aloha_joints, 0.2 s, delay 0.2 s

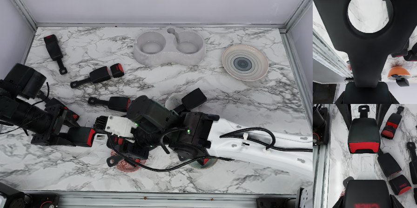R joints 68 109 84 -17 -12 -9, 167 103 166, 9 75 -66, 99 -13 -1, 53. L joints -20 74 57 -66 33 -106, 181 234 152, -8 -54 -84, 99 -12 -2, 48. Camera 1 -6 720, 44 2 -90, 1 -100 -1
[-0.349, 1.298, 0.994, -1.143, 0.576, -1.856, 0.51, 1.192, 1.900, 1.458, -0.300, -0.201, -0.157, 0.56]

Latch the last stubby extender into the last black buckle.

[-0.345, 1.309, 0.999, -1.156, 0.583, -1.846, 0.05, 1.188, 1.897, 1.452, -0.299, -0.223, -0.160, 0.12]
